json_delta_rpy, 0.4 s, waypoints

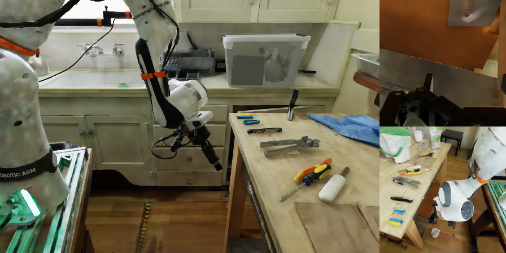R 547 69 -118, 47 -37 -80, 25 93 -28, 88. Camera 266 -548 382, 24 86 -45, 96 -26 1

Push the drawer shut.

{"done": true}
